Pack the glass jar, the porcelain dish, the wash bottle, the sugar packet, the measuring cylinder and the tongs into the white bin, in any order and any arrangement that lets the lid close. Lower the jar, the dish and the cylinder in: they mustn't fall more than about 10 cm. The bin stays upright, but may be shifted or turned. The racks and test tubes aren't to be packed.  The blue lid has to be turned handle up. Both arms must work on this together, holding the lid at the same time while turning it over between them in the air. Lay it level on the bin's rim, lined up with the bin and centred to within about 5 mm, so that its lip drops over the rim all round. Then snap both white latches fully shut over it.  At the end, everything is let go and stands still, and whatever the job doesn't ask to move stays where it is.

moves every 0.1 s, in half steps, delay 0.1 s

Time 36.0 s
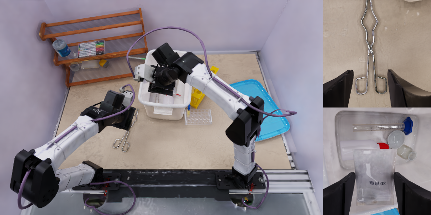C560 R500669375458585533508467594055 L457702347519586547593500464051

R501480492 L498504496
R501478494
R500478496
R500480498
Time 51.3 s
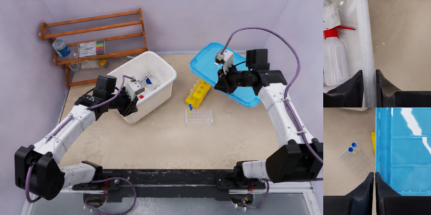C560 R554664371441562552566500575002 L472684359563567540554500416017

L511486505506504495490
R502504500 L510488503504504496490
R502506500 L508490501504504496490
R502506500 L508492501
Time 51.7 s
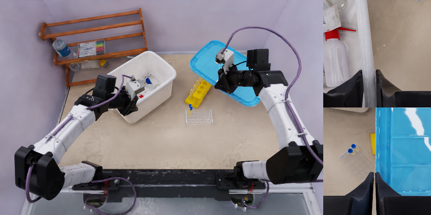C560 R554663371441561552566499575002 L472683359563566540554500416017

R502506500 L506492499
R502506500 L506494499
R502506500 L506494499
R502506500 L506494497
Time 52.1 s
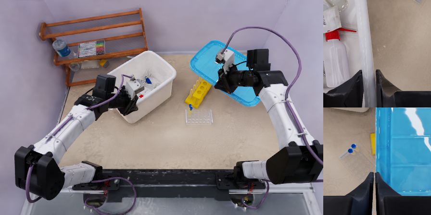C560 R555663371441561553566499575002 L472683360564565541554500416017

R502506500 L506496497
R502506500 L504496498
R502506500 L502496500
R500504500 L502496500
R500504498
R500504498
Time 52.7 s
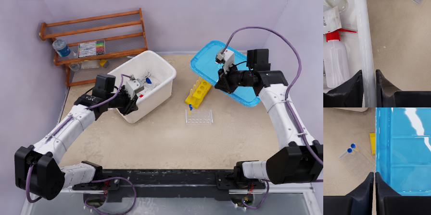C560 R555663371441562553566498575002 L472682360564565541554500416017

R500504498
R500504498
R500504498
R500504498
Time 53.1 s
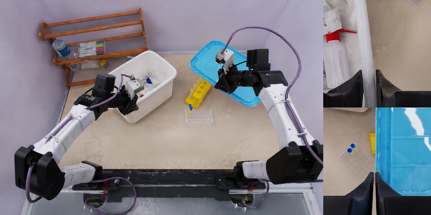C560 R555663371441562553566498575002 L473682360565564540553499415017

R500504498
hold
R500504498 L506508495502498502490
L511512491
L513514487502498502514
L508518485
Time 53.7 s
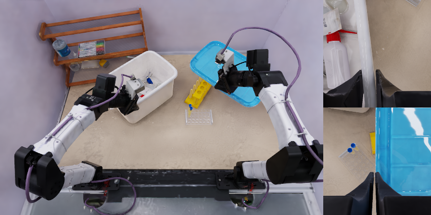C560 R555664371441562552566499575002 L475681359567563540551500414018

L494520485497494506527
L470542483484488516516
L461542472468484522511
L458526462460484522500
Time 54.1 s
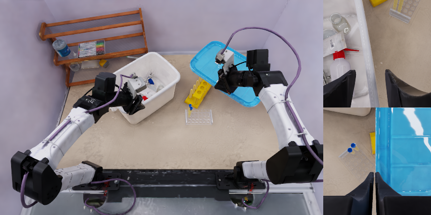C560 R555664371441562552566499575002 L479672359574554541546504411045

R500502498 L456490467449480516500
R499504494498498500498 L454472469438476507500
R477502488496482498498 L447482492410468490500
R454498483494466497498 L437500515387460476500
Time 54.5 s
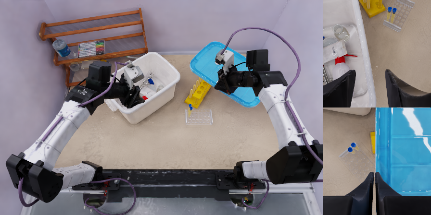C560 R554665370441563550565500576002 L478654362578550538548490413045

R415492479495440492498 L425528534367458462505
R387480480497420492499 L425542536358458453505
R361468479507406493498 L425542530359462443522
R348462474512398497498 L427528528364466436519
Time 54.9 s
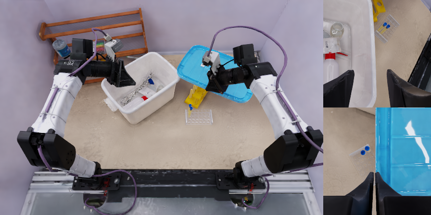C560 R539664369432567530540500592002 L469651375585544530552445434054

R350464472516402500498 L430524526374472437515
R358466471518408502498 L431522528383474438500
R389470474517428506498 L446530518398480451500
R413472475515444506498 L455534511411484461500
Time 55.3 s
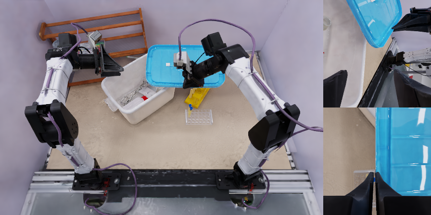C560 R514661368426567501493490599002 L457649385594523525531410469069

R444476480509462507499 L468538501429488476500
R458478486507472507498 L476542499440490486500
R475482489503482508498 L481546492447490494500
R485486490501486506498 L487546489450490499500
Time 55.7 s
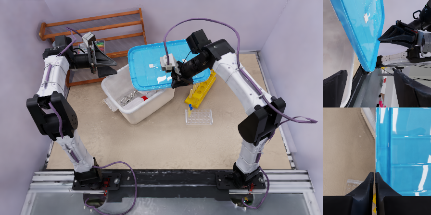C560 R508659368426567496482486597002 L454648387596516524522405477069

R493486489499490506499 L489548487452492503500
R493484491499492506498 L491552489454492505500
R493484491499492506498 L491552489456492505500
R493484491499492506498 L491556489456492505500
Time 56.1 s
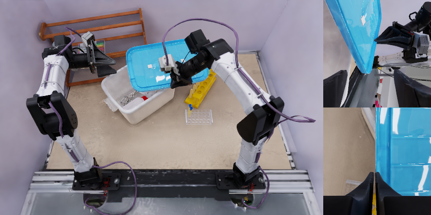C560 R508659367425566495481486597002 L454648387596516524521404480069

R493486491499492506498 L491554487456492505500
R495492492498494504498 L493550487460494506500
R497498494 L496542484466494506500
L500526486477496507500
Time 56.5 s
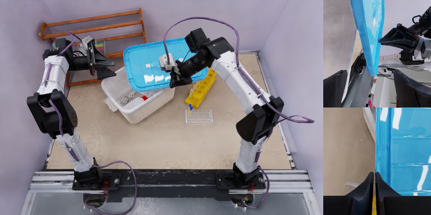C560 R507657366424565492478486596002 L453653387595520524522403494069

L503512488487498505500
L503498492494500503500
L501490494
L502488496
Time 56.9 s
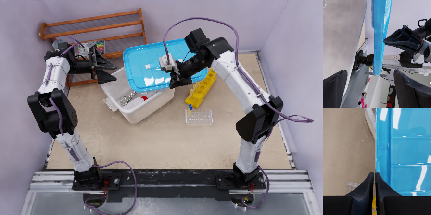C560 R507658366424565492478486596002 L453656385595523523523403501069

L502488500506502499500
L502488502508502501500
L500488504510500501500
L500490504508500501500
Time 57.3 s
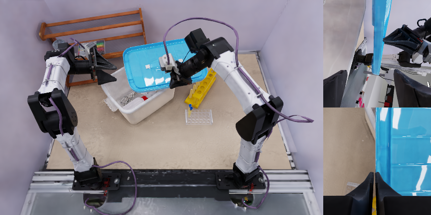C560 R507658366424565492478486596002 L453655385595523523523403501069

L500494502506500499500
L502494500
L502494500
L502494500
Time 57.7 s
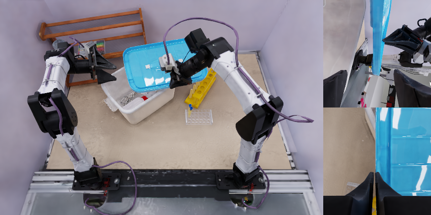C560 R507658366424565492478486596002 L453655386594523524524403499069

L502494498
L502494496
L502496496
L502498496
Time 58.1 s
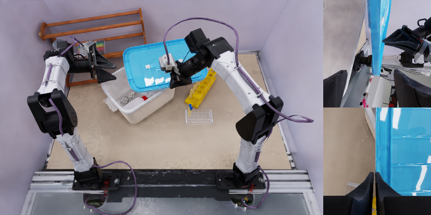C560 R507658366424565492478486596002 L453654386594523524524403497069

hold
L500504498
L500504498
hold
hold
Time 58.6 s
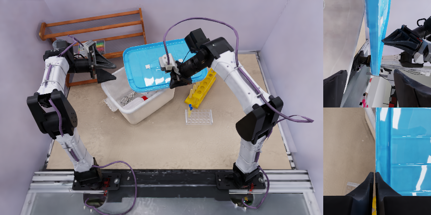C560 R507658366424565492478486596002 L453654386594523524524403498069

hold
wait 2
L525502507506498503500
L548502519513496507500
L560502518513494507500
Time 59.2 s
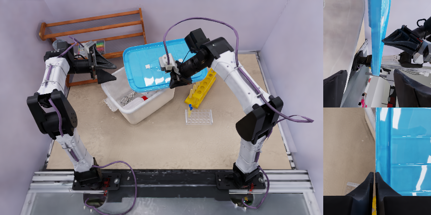C560 R507658366424565492478486596002 L454656385595522524522403501069

L565492523517494508500
L551496529515492508495
L540506536509490507495
L537518540505488508491
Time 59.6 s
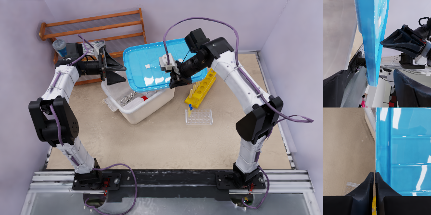C560 R507658366424565492478486596002 L464655384595521523522403496065

L541524540503488506494
L543524540503490506491
L543522542505490508495
L539510540507490505492
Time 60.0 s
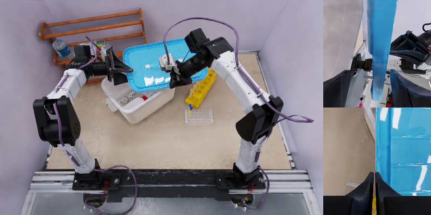C560 R507658366424565492478486596002 L471659386595521522522402499055

L536512536507490505495
L519508530502492504500
L503502528500492504500
L497502526500492504460
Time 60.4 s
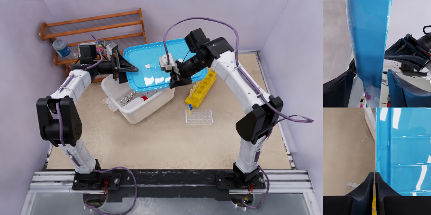C560 R507658366424565492478486596002 L475658386595521522522402499050

L495504527502492504460
L493502527502492504461
L491502527502490504487
L491502527502492504491
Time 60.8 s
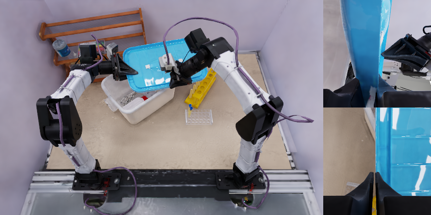C560 R507658366424565492478486596002 L475659386595521522522402498010

L493502527502492504491
L493502527502492504491
L493502527502492504491
L493502527502492504491
L493502525502492504491
L492502523502492504491
R502500496 L494504521500492504491
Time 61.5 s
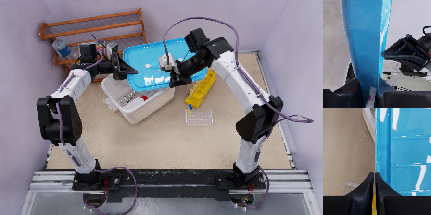C560 R507658367424565493478484596002 L475658387595521522522402498010

R501500494 L494504517500492504491
R501502492 L494504515500492504491
R501502490 L495504513500494504491
R503502492 L495504511500494504491
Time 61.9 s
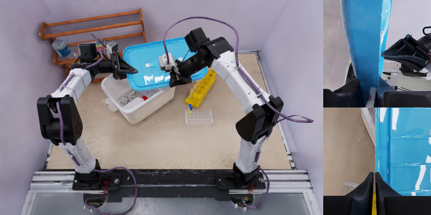C560 R507657368424565494478483596002 L474658388595521522522402497010

R503502492 L495504511500494504491
R503502490 L495506509500494502491
R503502490 L495504509500494502491
R503502490 L495504509500494502491
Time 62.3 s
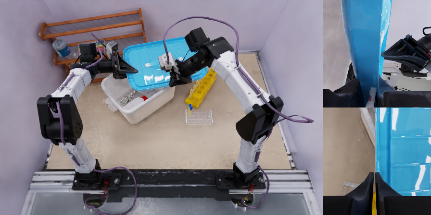C560 R507657368424565495479483596002 L474658388595521523522402498010

R501502490 L495504509
R501502490 L497504506
R501502490 L496504504
R501504490 L496504504
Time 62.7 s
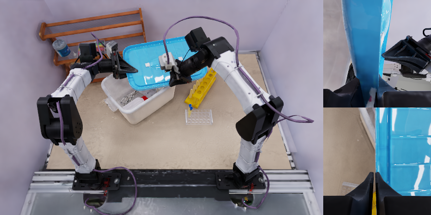C560 R507657368424564495479482596002 L474658389595521523522402498010

R501504490 L496506502
R503504490 L496506502
R503504490 L496506500
R503504490 L496504500
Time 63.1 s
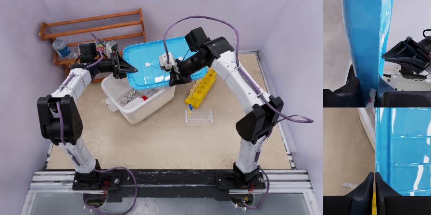C560 R506657368424564495479482596002 L474658389595521524522403498010

R503504490 L498504498
R503504490 L498504498
R503504490 L498504498
R503504490 L498502498
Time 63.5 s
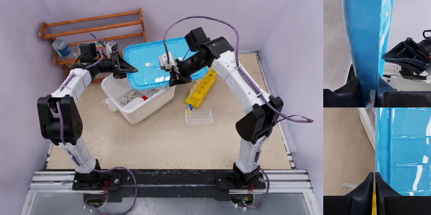C560 R506657368424564495479483596002 L474658389595521524522402499010

R503504490
R503502490
R503502490
R499492508515496506498 L487482513519496506491
R495482527532494513498 L479462526533490510491
R491474549550490519498 L470440537552486516491
R487460566567486523498 L463418544567482521491
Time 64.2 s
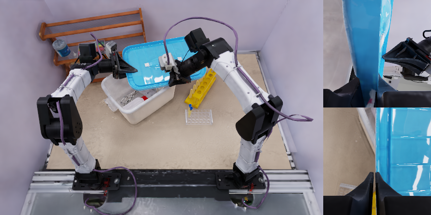C560 R505659371422562496476476594002 L472658391593523529526404493010

R485440580585484527498 L459384547583478525491
R480428591598480530498 L453364547596474530491
R477434599600480529498 L454358543600474531491
R471444606598482528498 L456358539602476531491
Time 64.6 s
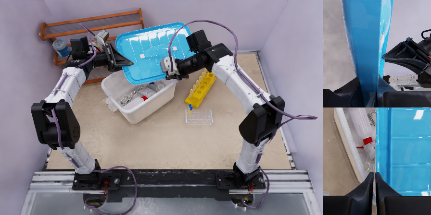C560 R502657380416553506472447580002 L468647395588521543536412469010

R471440604598482528498 L461366534600478531491
R473432602598484528498 L467368528600480531491
R473420600602486529498 L472362521602480533491
R471410602604488533498 L474358517607480537491
